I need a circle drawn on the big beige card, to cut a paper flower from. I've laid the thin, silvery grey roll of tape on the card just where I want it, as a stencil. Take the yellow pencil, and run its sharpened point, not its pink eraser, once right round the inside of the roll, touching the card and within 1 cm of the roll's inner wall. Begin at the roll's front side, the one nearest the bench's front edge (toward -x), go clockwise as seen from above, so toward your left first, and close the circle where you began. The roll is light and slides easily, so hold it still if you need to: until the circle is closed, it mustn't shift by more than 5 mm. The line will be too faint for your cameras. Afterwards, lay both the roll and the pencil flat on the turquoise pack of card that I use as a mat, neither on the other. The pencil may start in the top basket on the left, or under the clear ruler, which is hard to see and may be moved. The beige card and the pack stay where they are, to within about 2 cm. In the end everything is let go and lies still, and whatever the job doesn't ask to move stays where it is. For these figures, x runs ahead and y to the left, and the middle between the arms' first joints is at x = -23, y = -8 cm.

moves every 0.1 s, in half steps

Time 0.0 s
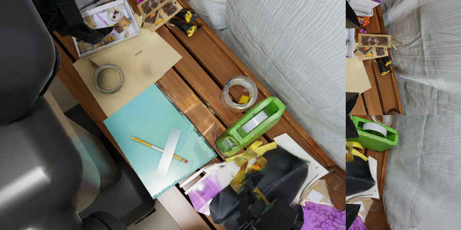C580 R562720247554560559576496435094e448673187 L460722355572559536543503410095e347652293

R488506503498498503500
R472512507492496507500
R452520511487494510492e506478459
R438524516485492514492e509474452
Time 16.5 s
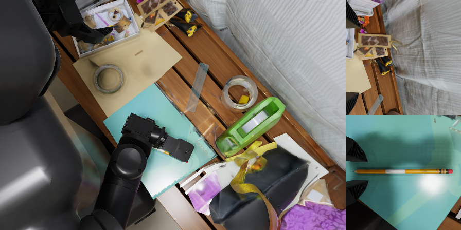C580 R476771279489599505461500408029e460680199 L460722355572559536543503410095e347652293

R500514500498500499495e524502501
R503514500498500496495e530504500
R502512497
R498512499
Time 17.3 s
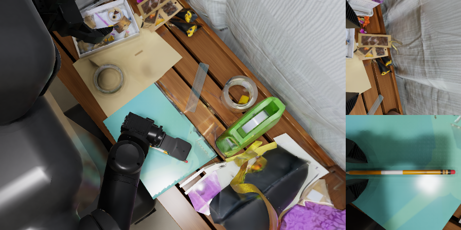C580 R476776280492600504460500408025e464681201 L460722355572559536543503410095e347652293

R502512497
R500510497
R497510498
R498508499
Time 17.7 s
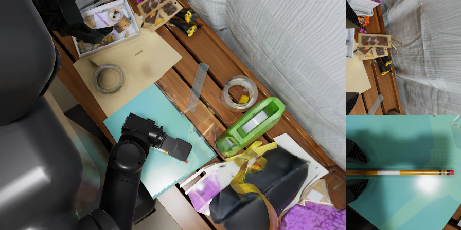C580 R476778279492600503461500408025e466681202 L460722355572559536543503410095e347652293

R498506499e520500500
R498506499e523500500
R501508498
R500508497
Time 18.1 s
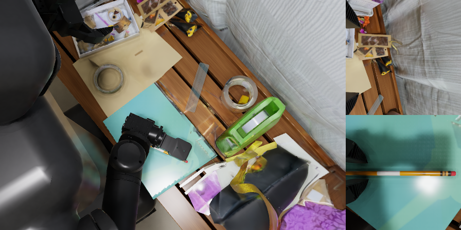C580 R476779280492600504461500408025e469681202 L460722355572559536543503410095e347652293

R500500500
R500500500500500500495
R500500500500500500495
R498500499
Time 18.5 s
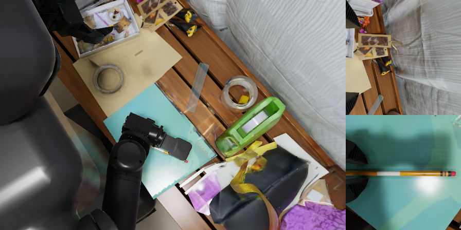C580 R476779280492600504461500408022e469681202 L460722355572559536543503410095e347652293

R500500497
R500500497500500500478
R500500497500500500479
R500500497500500500487
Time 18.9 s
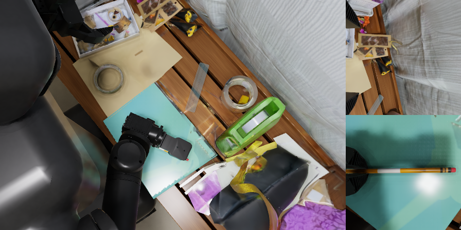C580 R476778280492600504461500408006e469681202 L460722355572559536543503410095e347652293

R500502497500500500494
R500502497500500500494
R500500497500500500494
R500486497
R500474497
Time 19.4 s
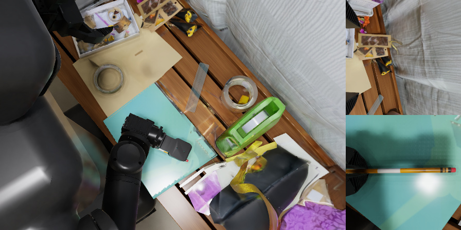C580 R476777279492600504461500408006e469681201 L460722355572559536543503410095e347652293

R500454503
R502440504
R501460506
R501488506
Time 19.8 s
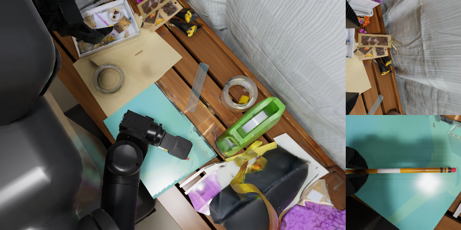C580 R476769280492600504461501408006e469680198 L460722355572559536543503410095e347652293

hold
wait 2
R502498501498494499494 L498500499
R500496503498490499494 L497502498
R502494507498478496494 L495504494500498500494e482490531
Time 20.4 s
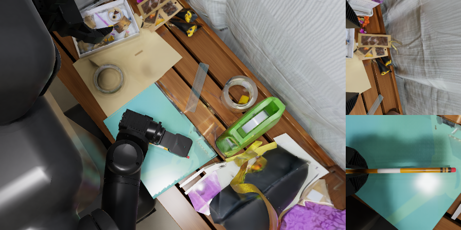C580 R476768280492600502467500406006e470680199 L460722355572558537544503410094e346652294

R502492507499468494494 L493508492500498500494e476486542
R504492511500464493494 L492510487500502500490
R504490511499464492494 L491510488498500499492
R503490512500462493494 L491510488498498499490e487488520
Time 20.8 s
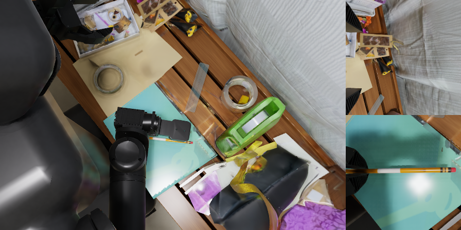C580 R476767281497600500492500400006e476680200 L458723354572558538545503411084e343650299

R502490511500462493494 L490510490501498498493e485488526
R503490512500462493494 L491510486500500500491
R502488514502462494494 L490512487498498499494
R504488511502464494494 L491508488500498497491
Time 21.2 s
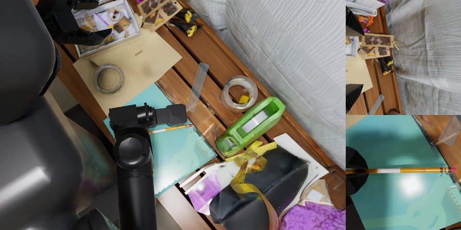C580 R476765283501600500520500402006e483680201 L457725352573556539546502411075e342648301

R502490511502464494494 L488512489500498500493e491492516
R502490511503462492494 L490510490500498500491e492492521
R503488512503462492494 L492510487500500500493
R503488512503462492494 L490510487498498499491
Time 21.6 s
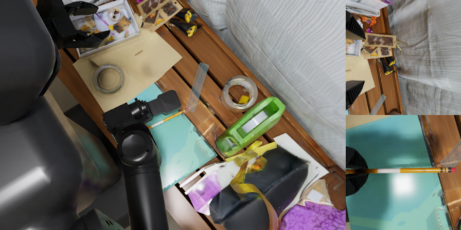C580 R476763285506600503546500411006e490679203 L455726350573556540547502412065e341647303

R503490512505462494494 L490508490498498499493
R502490511505462494494 L490510490500498500491
R503488512505462494494 L491508488500498500494e496496509
R502488514506462495494 L490510487498498499491e495494514
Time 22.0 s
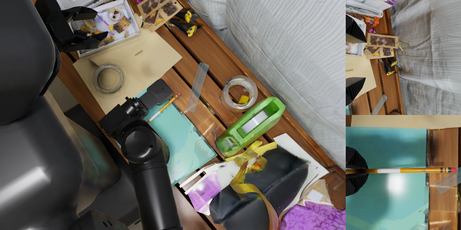C580 R476761287508599508569500427006e496677206 L453727349573555542549502413056e340646302

R503490512506464495494 L491510488500500497493
R502490511504464495494 L490510487500498500491
R502488511505462496494 L488510489500498500493
R503488512508462496494 L491508488498498499491
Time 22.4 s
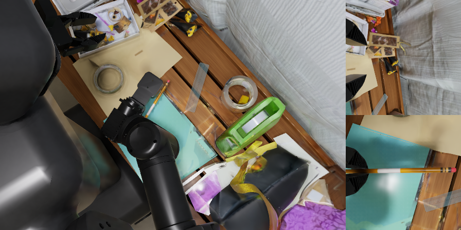C580 R476760289508599514586501449006e502674208 L452729347573554542549501413046e340645303

R504490511506462495494 L490510490500498500493
R502490511505462496494 L491508488501498498491e497498508
R503488512507462498494 L491510488498498499494e497498510
R499488512511464496494 L491510488498500499491
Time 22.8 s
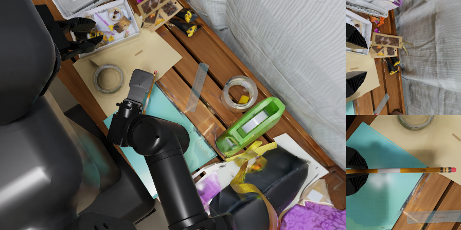C580 R476758291505598521597501474006e508671211 L450730345573553543551501414037e340645303

R495488514514466495494 L492508491501498498493
R482488514520470497494 L490510487500498500491
R478488519524472498494 L491510488498498499493
R469488514526472499494 L490508490500498500491
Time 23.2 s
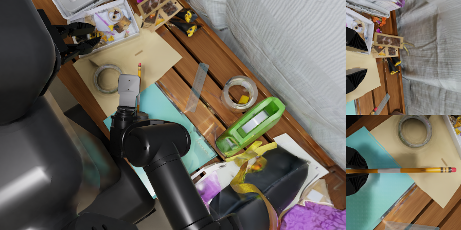C580 R473756295501593537600500496006e512668209 L449732344573552545552501414027e340645302

R471486516526472499494e508488473 L490510490500498500493e500500507
R469488512524472501494 L491508488498498499491e498500509
R469488514525474504494 L493510490498498499494
R470490513524474505494 L493508490501498498491
